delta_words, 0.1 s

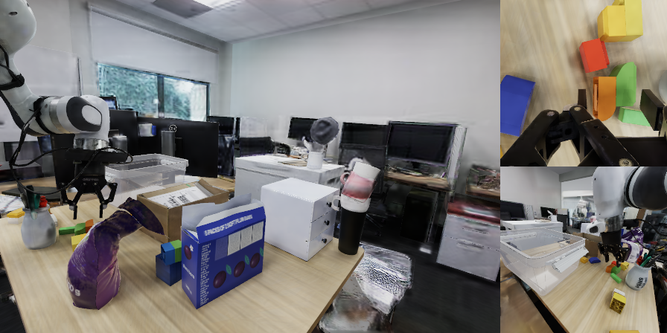R -442 305 642, 9 94 -34, -83 -12 -55, 56. Camera 359, 1 21 98, 100 -6 0

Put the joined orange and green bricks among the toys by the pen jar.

R left 1 up 92 near 2 tipleft 1 open 3
